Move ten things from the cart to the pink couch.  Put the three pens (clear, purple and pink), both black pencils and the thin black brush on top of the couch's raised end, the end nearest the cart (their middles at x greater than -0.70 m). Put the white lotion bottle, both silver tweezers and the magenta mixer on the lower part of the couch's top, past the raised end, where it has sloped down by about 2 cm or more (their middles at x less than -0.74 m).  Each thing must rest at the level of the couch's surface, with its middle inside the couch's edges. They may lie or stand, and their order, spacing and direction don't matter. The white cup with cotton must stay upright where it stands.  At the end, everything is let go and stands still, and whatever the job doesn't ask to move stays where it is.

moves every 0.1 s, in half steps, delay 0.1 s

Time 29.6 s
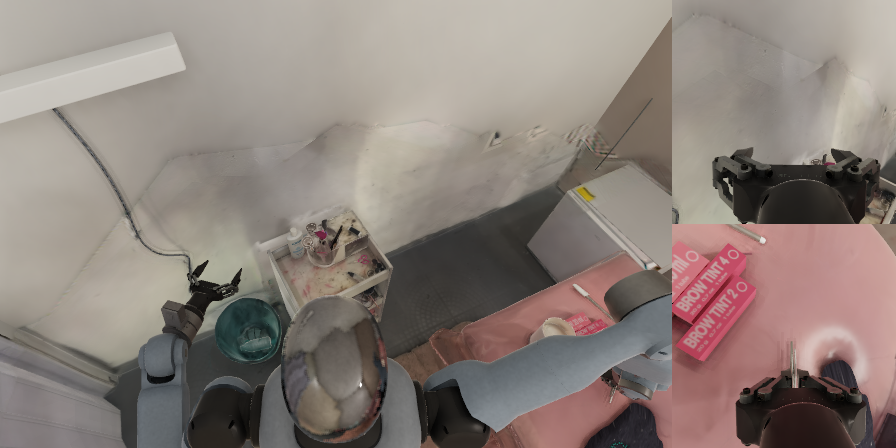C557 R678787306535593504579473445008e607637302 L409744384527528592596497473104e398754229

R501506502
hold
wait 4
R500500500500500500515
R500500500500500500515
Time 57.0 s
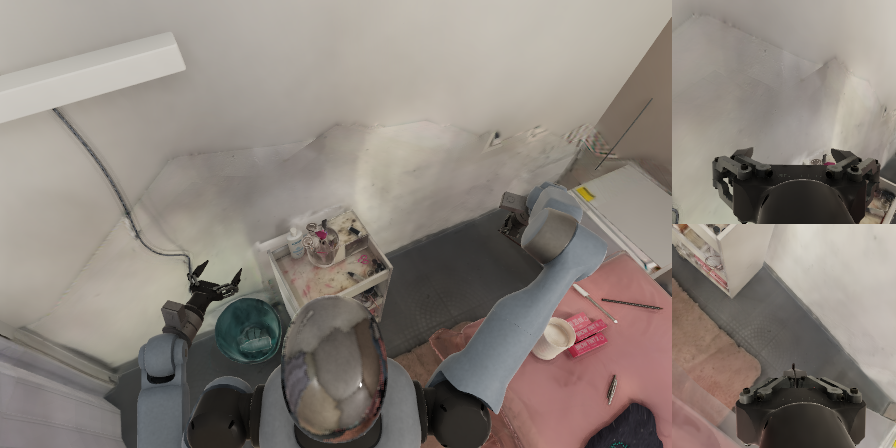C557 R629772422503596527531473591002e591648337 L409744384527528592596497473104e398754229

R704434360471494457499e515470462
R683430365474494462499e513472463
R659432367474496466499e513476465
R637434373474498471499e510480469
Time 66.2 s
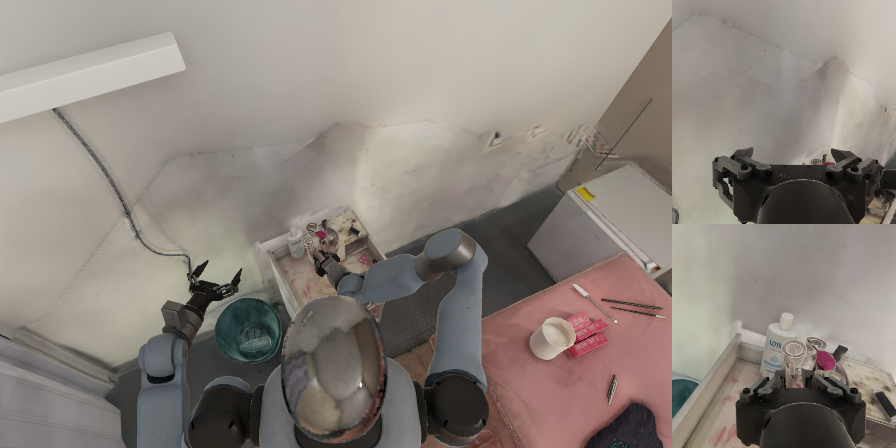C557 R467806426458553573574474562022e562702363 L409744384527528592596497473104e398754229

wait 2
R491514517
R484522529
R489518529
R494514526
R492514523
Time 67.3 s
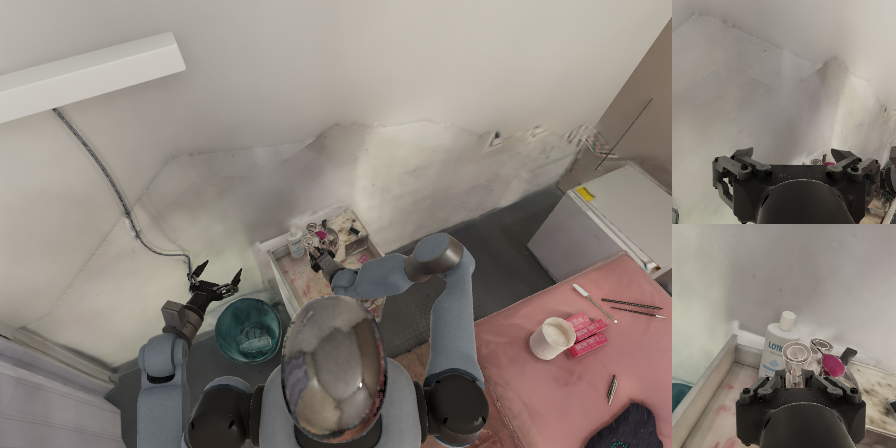C557 R463811433457553573575475562022e557707364 L409744384527528592596497473104e398754229

R497508515
R494508515
R498506513
R499502507
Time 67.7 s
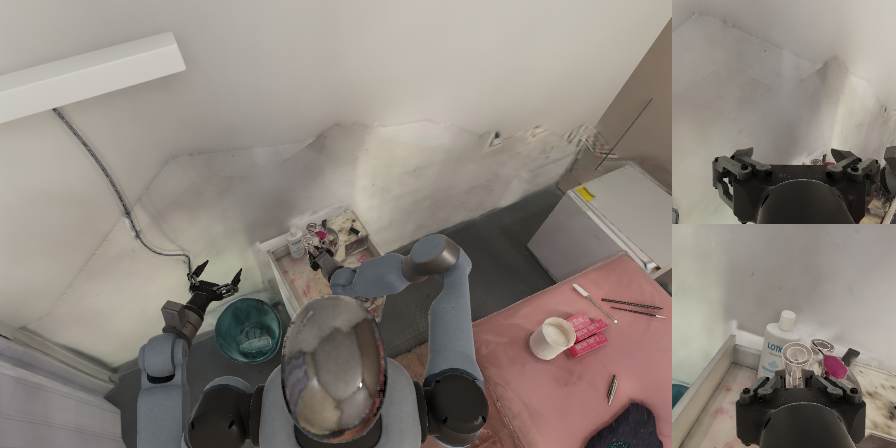C557 R462813435457553573575475562022e555709364 L409744384527528592596497473104e398754229

R502502503
hold
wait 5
R500500500500500500479
R500500500500500500479
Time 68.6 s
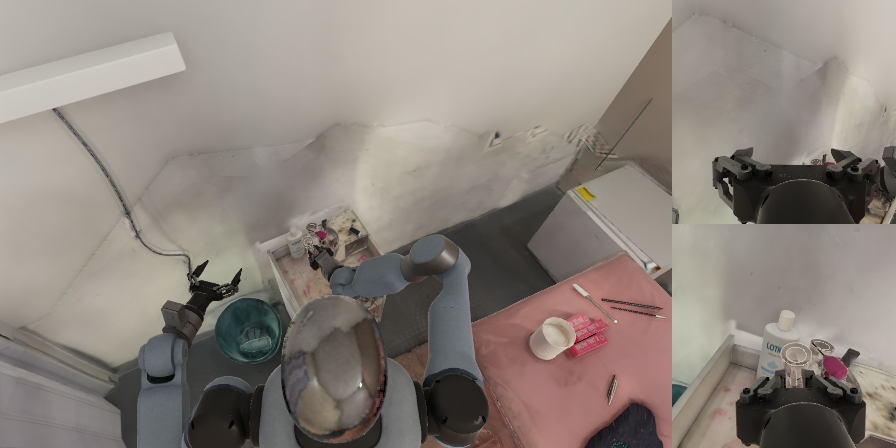C557 R462813436458553573575475562017e555709364 L409744384527528592596497473104e398754229

R500500500500500500488
R500500500500500500492
R500500500500500500492
R500500500500500500492
R500476496
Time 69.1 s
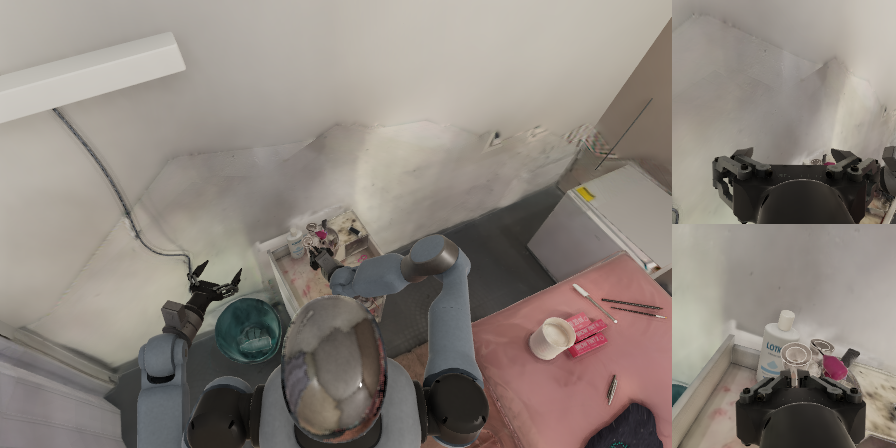C557 R462813436458553573575475562009e555708364 L409744384527528592596497473104e398754229

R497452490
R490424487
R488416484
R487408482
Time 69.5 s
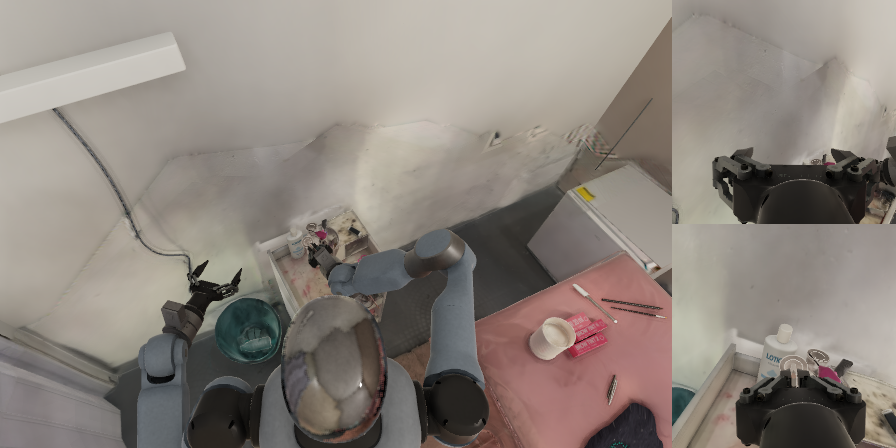C557 R461803434458554573575474561009e557702364 L409744384527528592596497473104e398754229

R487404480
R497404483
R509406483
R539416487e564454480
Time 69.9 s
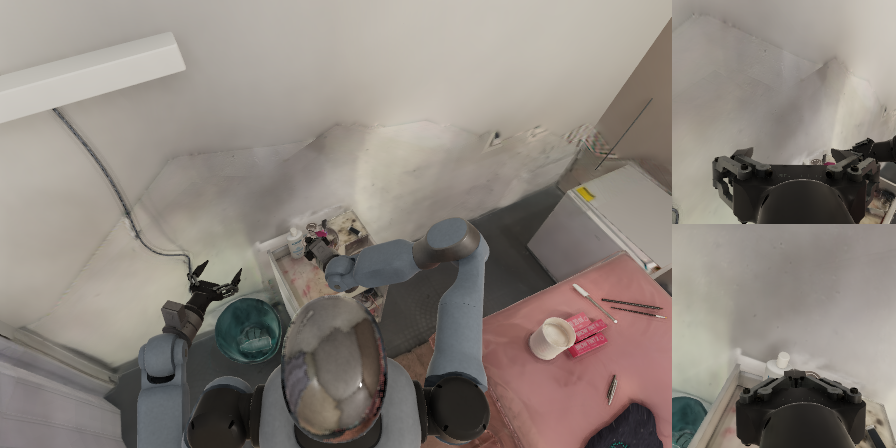C557 R460785431458554573575475561000e562691364 L409744384527528592596497473104e398754229

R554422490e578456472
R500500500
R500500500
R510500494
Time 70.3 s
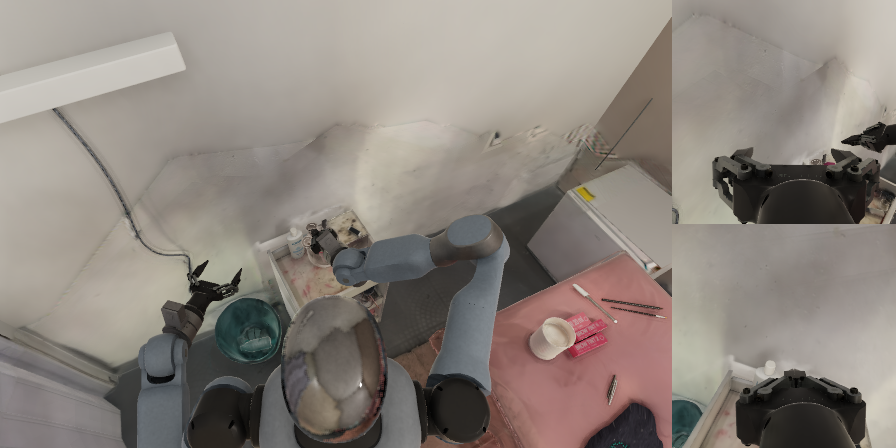C557 R464777430457553573575475562000e570685361 L409744384527528592596497473104e398754229

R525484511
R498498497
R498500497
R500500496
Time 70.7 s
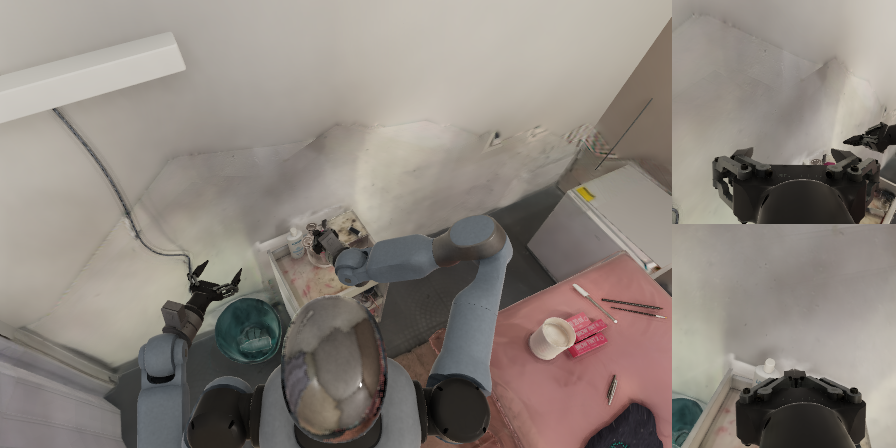C557 R467776430458553573575475561000e571685361 L409744384527528592596497473104e398754229

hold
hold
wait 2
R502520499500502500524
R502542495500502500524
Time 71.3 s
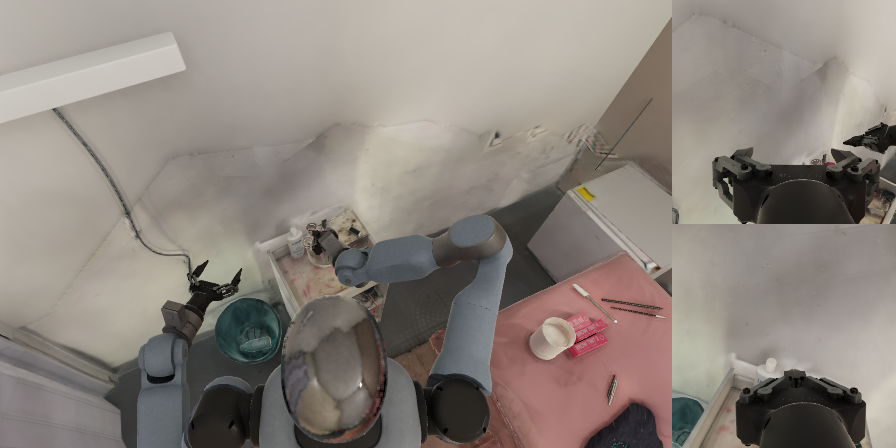C557 R467776430458553573575475561002e571685361 L409744384527528592596497473104e398754229

R502568487499500498519
R503576489499500498505
R503548494
R503544494
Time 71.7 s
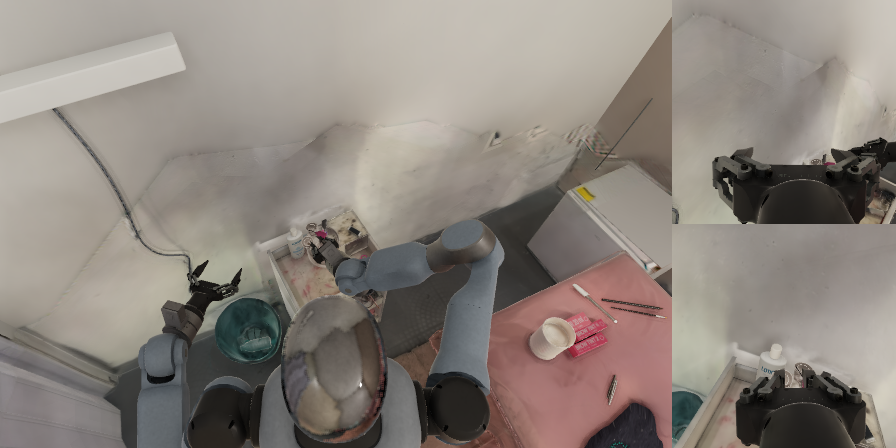C557 R467787428458554573575474561023e569692362 L409744384527528592596497473104e398754229

R501548497
R504562491
R503534496
R502526499
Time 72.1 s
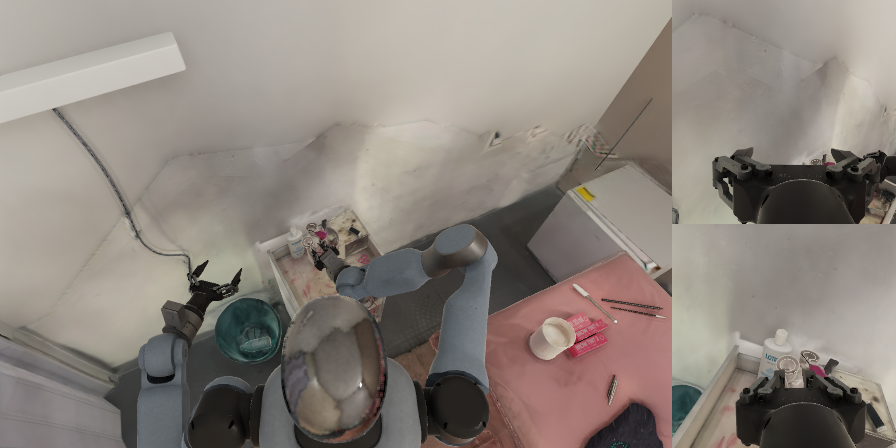C557 R467796426458554573575474561023e567697363 L409744384527528592596497473104e398754229

R499526498
R502532495
R501524497
R500518500
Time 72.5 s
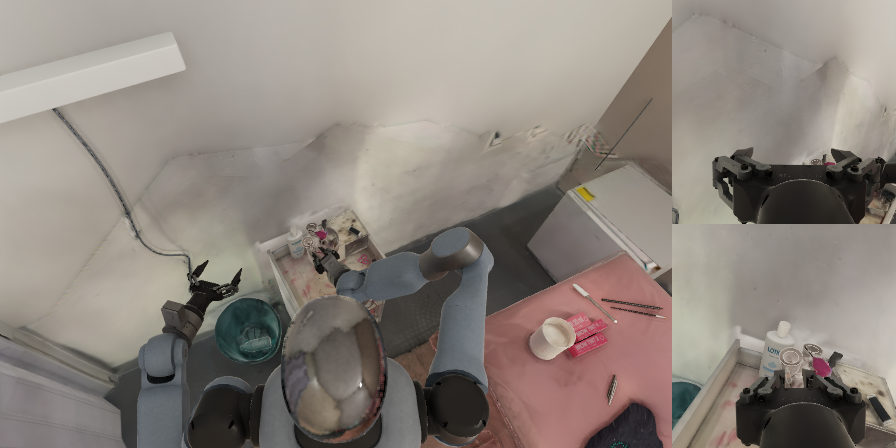C557 R467801426458554573575474561023e566700363 L409744384527528592596497473104e398754229

R500518500
R499518498
R501518497e486500503
R501516497e486498503
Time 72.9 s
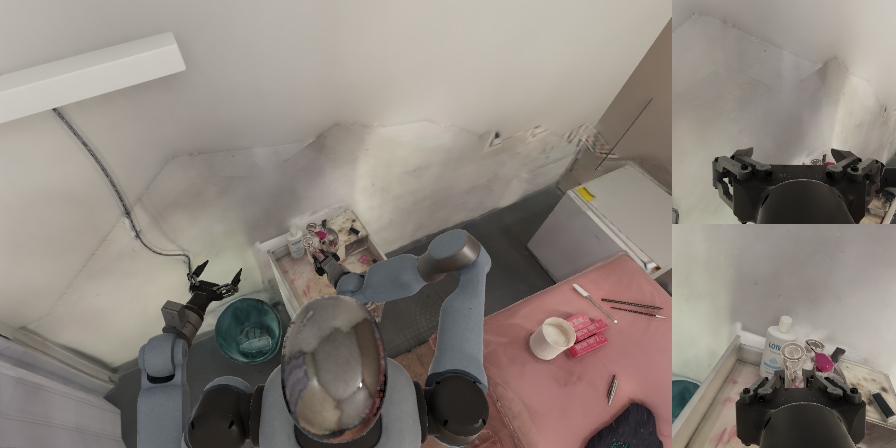C557 R468804425458554573575474561023e565702363 L409744384527528592596497473104e398754229

R501508502
R500502504
hold
hold
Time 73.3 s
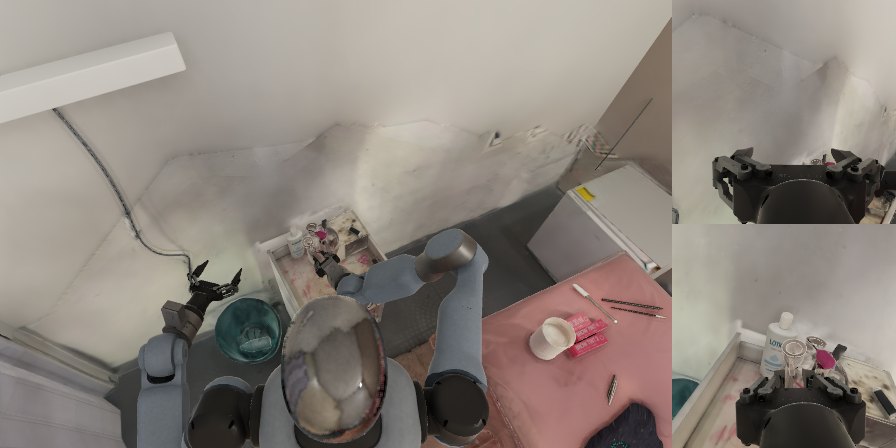C557 R468806425458554573575474561023e563703363 L409744384527528592596497473104e398754229

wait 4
R492516514505496497500
R485528527509496495500
R490526524507498496500
R492518523
R492516523503500498500
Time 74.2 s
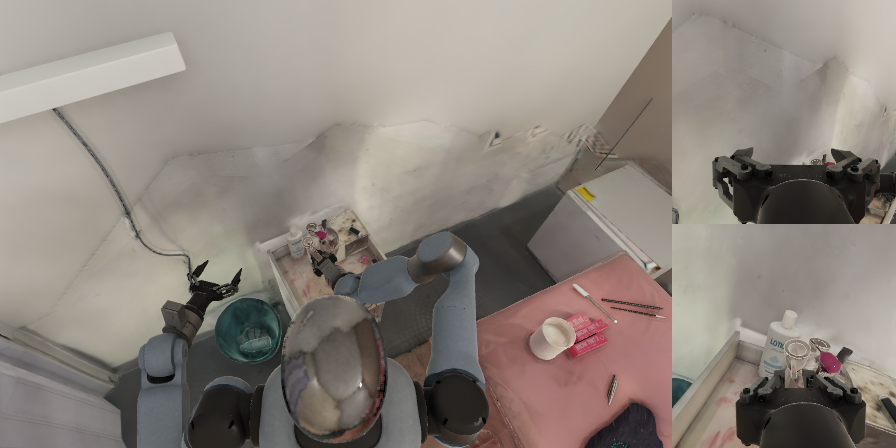C557 R465810429458551575573470562023e558706364 L409744384527528592596497473104e398754229

R491514521
R493512516
R496508514502498499500
R495508512
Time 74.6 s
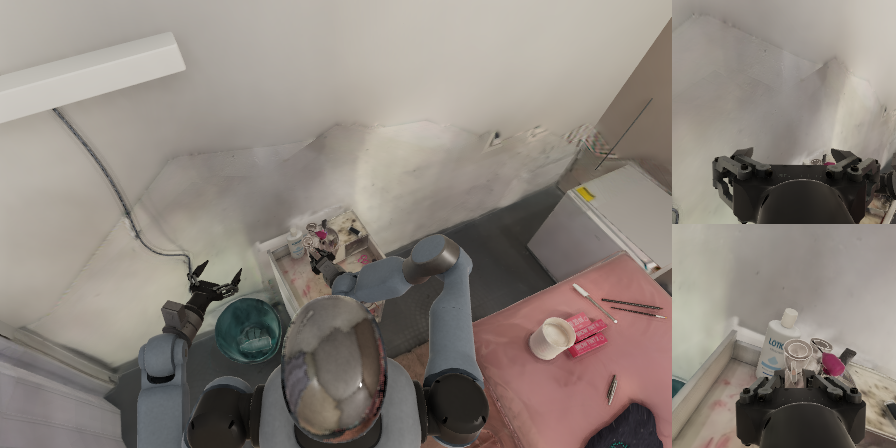C557 R463813432458551575572469562023e555709364 L409744384527528592596497473104e398754229

R495508512
R495508512
R495506512
R498502508
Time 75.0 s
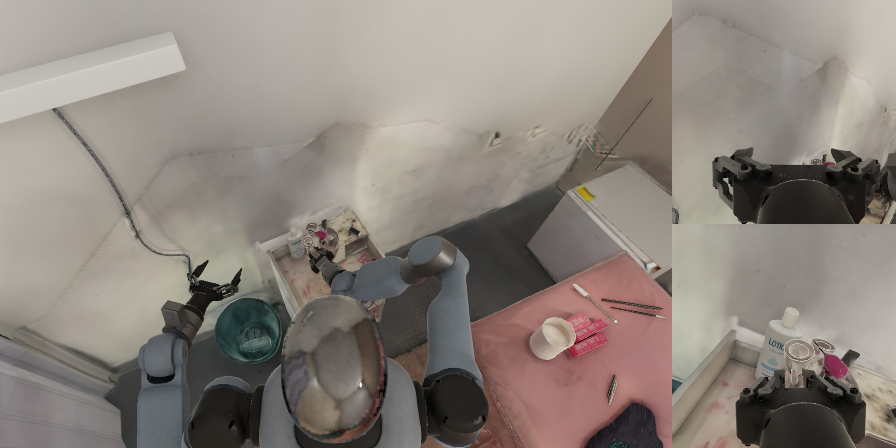C557 R462814434457551575572468562023e554710364 L409744384527528592596497473104e398754229

hold
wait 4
R500502500
R499502503
hold
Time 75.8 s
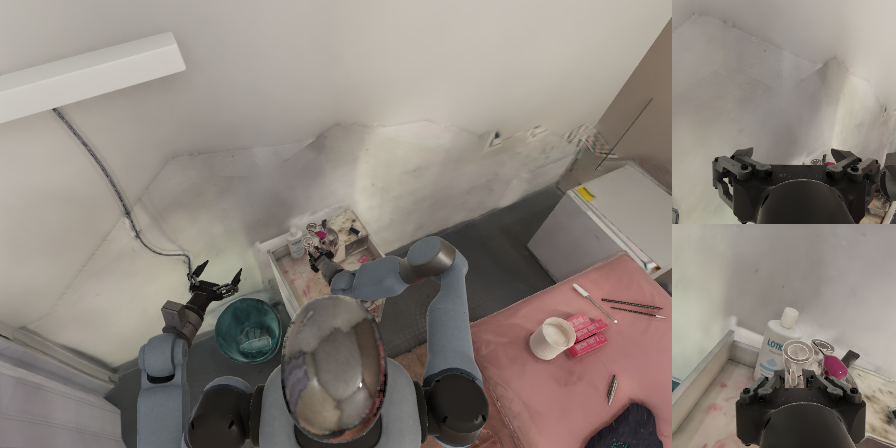C557 R462815435458550575572468562023e553711364 L409744384527528592596497473104e398754229

hold
hold
hold
R499500498502500499477
R499500498502500499477
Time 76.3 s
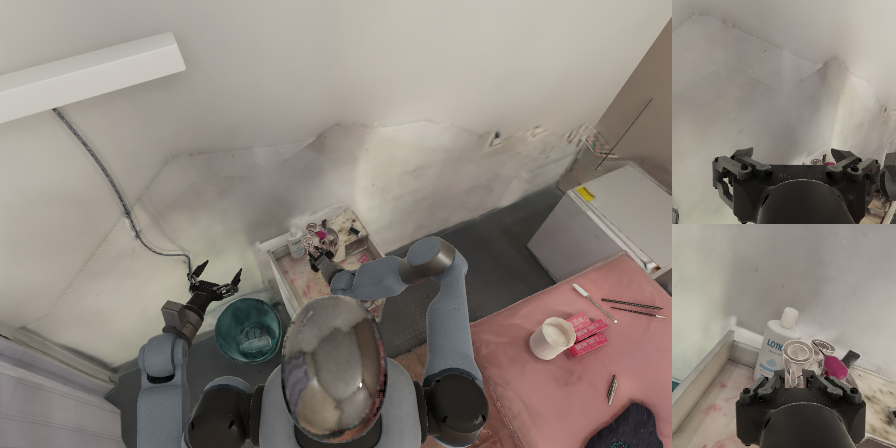C557 R462815435458550575572468562019e553711364 L409744384527528592596497473104e398754229

R499502498500500500486
R502502499500500500492
R502500499500500500492
R502500499500500500492
R496478493
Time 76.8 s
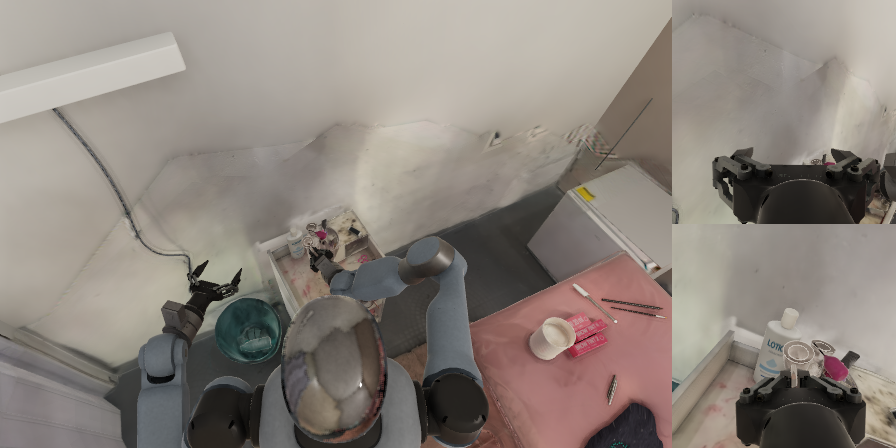C557 R462815435458550576572468562009e553710364 L409744384527528592596497473104e398754229

R493456488
R486432483
R482420480
R481410479
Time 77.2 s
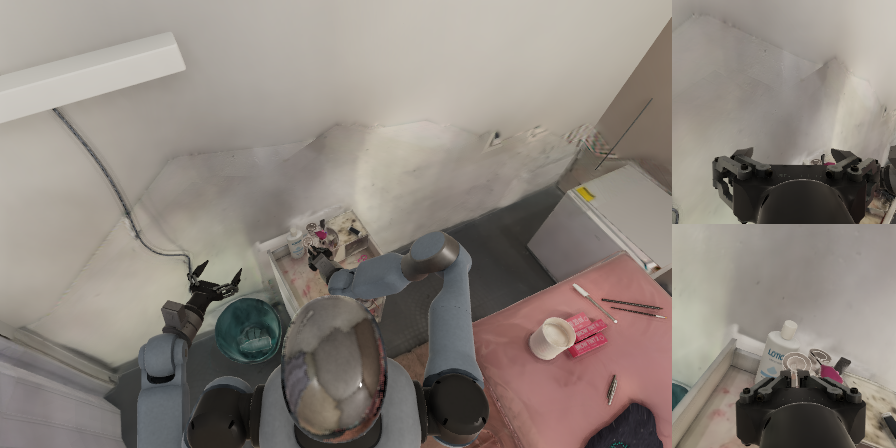C557 R461806433458550576572468561009e555704364 L409744384527528592596497473104e398754229

R481406479
R491404480
R496402481e540454494
R509402483e550456488
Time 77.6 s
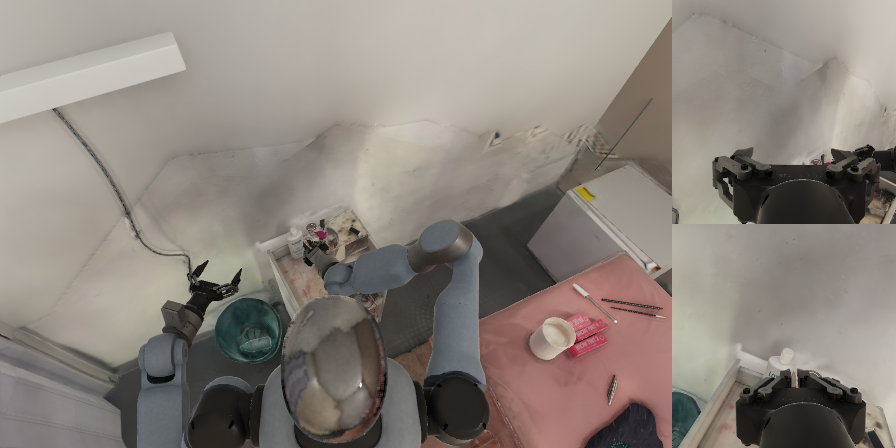C557 R459788429458551575572468562009e559693365 L409744384527528592596497473104e398754229

R515404485
R520404487
R520404487
R511440491
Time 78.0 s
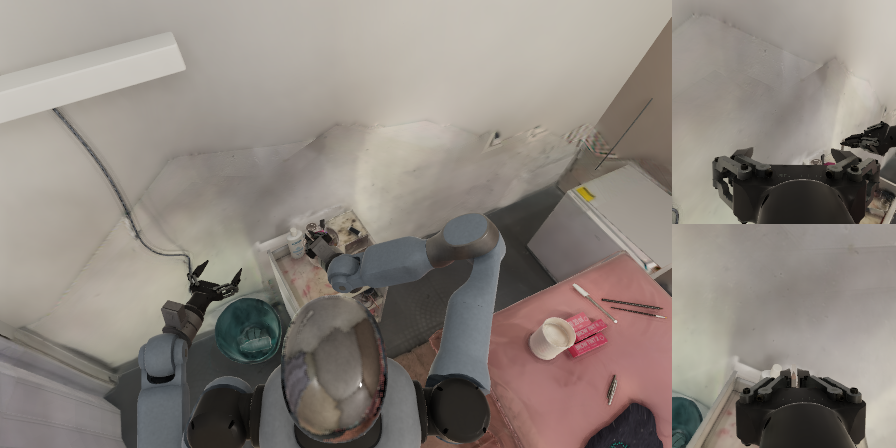C557 R463770426458551575572468562009e568684362 L409744384527528592596497473104e398754229

R500476496
hold
hold
hold
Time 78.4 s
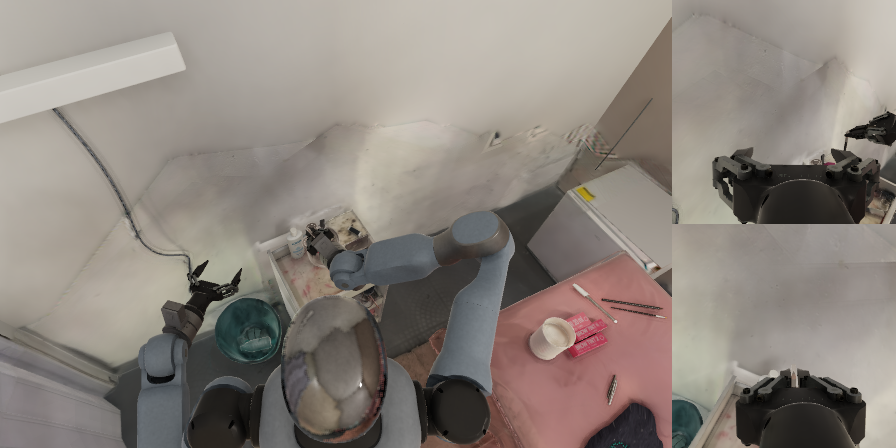C557 R463765425458550575572468562009e571679360 L409744384527528592596497473104e398754229

R508500507503500496492e502494499
R533504523506496490492e512484493
R573514544511492478492e526472485
R624522570513492465492e539460476
R671530580511492455492e548450466
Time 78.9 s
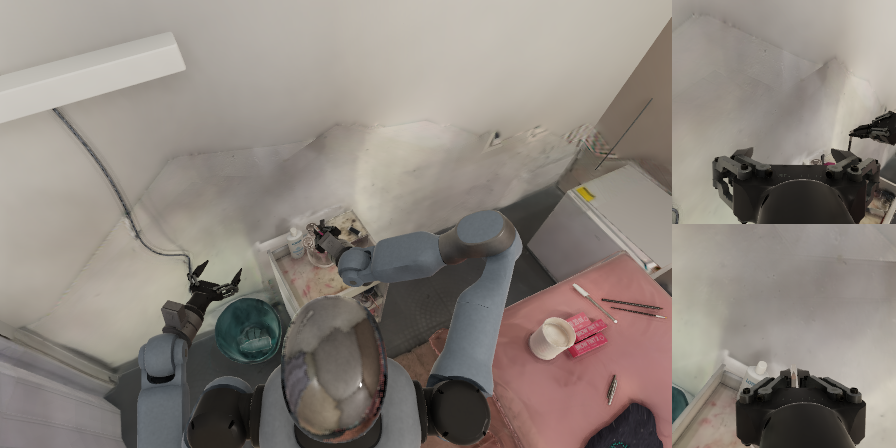C557 R473768430459552575564457564009e575676358 L409744384527528592596497473104e398754229

R722534584508492445492e556442457
R774538576503496436492e560440448
R827536560496502431492e564440439
R708516532495506459492e540466461
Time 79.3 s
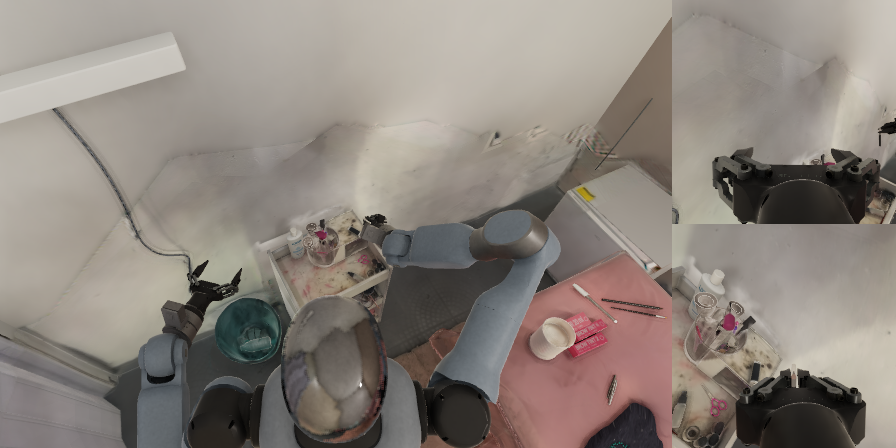C557 R520777443478563574536434566009e585665350 L409744384527528592596497473104e398754229

R734510513493510458492e540468457
R820516474480512440492e553460438
R766506484487518457492e543474450
R750494456483518461492e539476451
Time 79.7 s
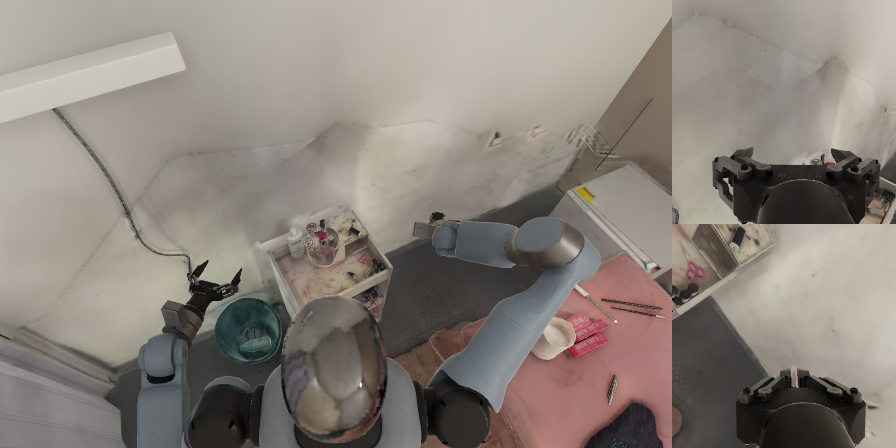C557 R575782443508573568517432571009e595658339 L409744384527528592596497473104e398754229

R821488402471522448492e545472433
R760488423481526462492e540484448
R723482402481526470492e533490452
R766470353470528459492e537488440
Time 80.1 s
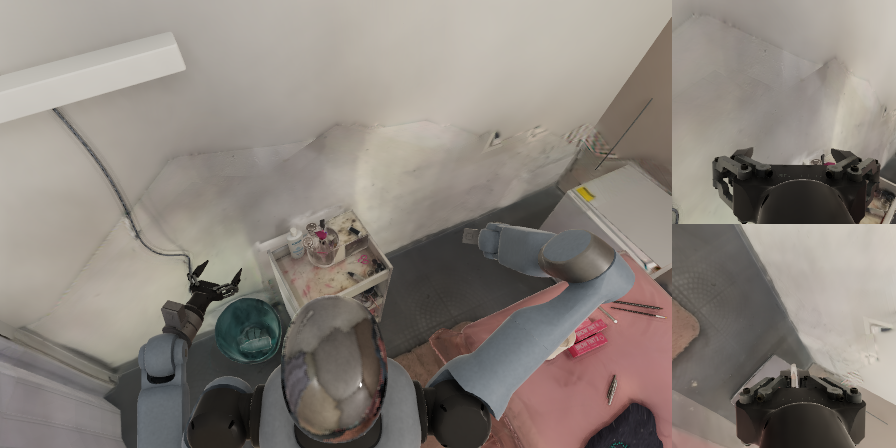C557 R625781427537576553508441580009e603654329 L409744384527528592596497473104e398754229

R708482381480526472492e531496453
R659480383481524479492e524498461
R676466355475526473492e526498453
R691472326474534474492e532504450
